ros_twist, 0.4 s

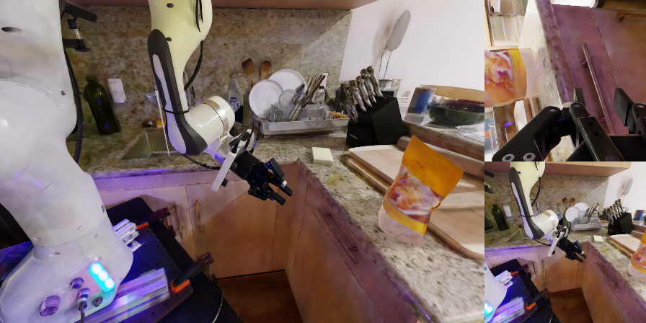R 422 -188 180, 23 -86 -45, -13 43 -89, 37. Camera 39 -424 513, 61 64 -46, 72 -69 -1

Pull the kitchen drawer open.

twist: {linear: {x: 0.046, y: -0.141, z: -0.157}, angular: {x: -0.53, y: 0.00, z: 0.10}}
gripper: {position: 0.037}
